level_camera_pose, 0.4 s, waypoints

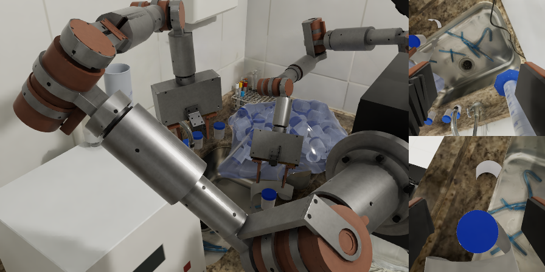R 194 709 873, -18 79 -58, -96 -1 28, 65. L -28 476 753, 8 100 5, -91 9 -40, 57. Camera 815, 0 53 85, 100 0 0
R549677468482579442404499528065 L493619438508600505409509460057

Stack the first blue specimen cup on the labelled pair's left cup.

R549677469482579441404500528066 L493620439507600505408509461057
